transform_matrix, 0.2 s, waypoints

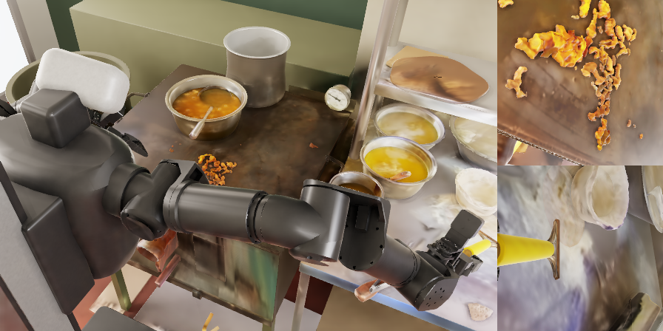R 387 -820 116, 76 -38 -52, -44 -90 2, 28. L 334 77 73, 33 -62 -71, -89 -46 0, 92. Camera -446 -608 1006, 67 30 -68, 43 -90 2
right matrix: 0.474 -0.438 0.764 0.387 -0.211 -0.899 -0.385 -0.820 0.855 0.021 -0.518 0.116; gripper: 0.028
left matrix: 0.327 -0.887 0.327 0.334 -0.629 -0.463 -0.625 0.077 0.705 -0.001 -0.709 0.073; gripper: 0.092

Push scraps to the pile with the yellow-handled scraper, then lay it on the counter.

right matrix: 0.463 -0.492 0.737 0.371 -0.264 -0.870 -0.416 -0.828 0.846 -0.002 -0.533 0.099; gripper: 0.018
left matrix: 0.328 -0.886 0.327 0.334 -0.628 -0.463 -0.625 0.077 0.705 -0.001 -0.709 0.073
